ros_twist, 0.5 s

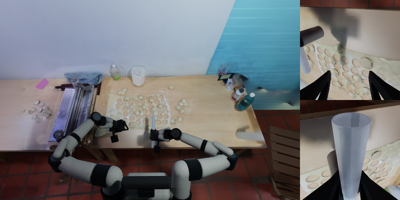R 349 -35 145, 26 33 -91, 1 94 35, 24. L 382 166 195, 7 -49 -87, 0 87 -50, 54. Camera -83 -17 1270, 55 0 -84, 0 -100 0

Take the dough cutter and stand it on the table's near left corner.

right_twist: {linear: {x: -0.028, y: 0.125, z: 0.000}, angular: {x: 0.01, y: -0.01, z: 0.06}}
right_gripper: {position: 0.000}
left_twist: {linear: {x: 0.046, y: -0.071, z: -0.003}, angular: {x: -0.40, y: 0.05, z: 0.00}}
left_gripper: {position: 0.055}
